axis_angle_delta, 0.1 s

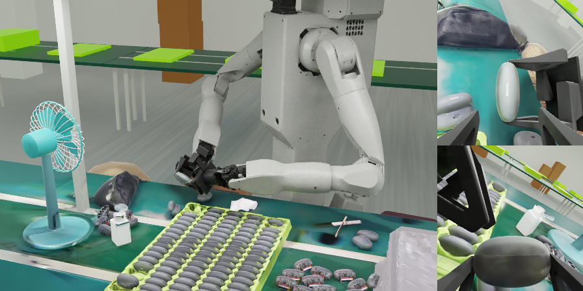R 488 14 123, 62 78 -8, 71 -52 48, 70. L 472 65 140, 43 -85 -31, -71 -53 47, 56. Camera 964 1699 890, -32 -88 -34, -94 34 0

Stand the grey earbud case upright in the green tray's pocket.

right position: 0.0 0.0 0.0; rotation: 0.19 -0.93 -0.33 0.1; gripper: 6.3
left position: -0.1 -0.1 -0.2; rotation: 0.64 -0.73 0.24 0.2; gripper: 5.6
